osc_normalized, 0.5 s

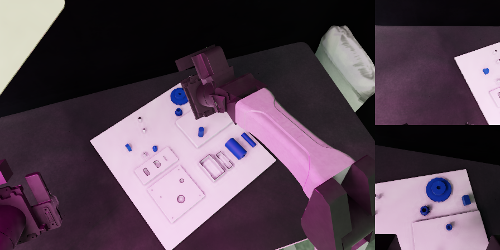R 502 -150 117, 62 10 -78, 17 -99 1, 33. L 336 244 220, 75 -2 -67, -1 -100 2, 73. Camera 144 8 757, 45 -15 -88, -31 -95 0

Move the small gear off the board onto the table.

[0.240, 0.160, -0.211, -0.009, 0.084, 0.068, 0.10, 0.000, 0.000, 0.000, 0.000, 0.000, 0.000, -0.98]
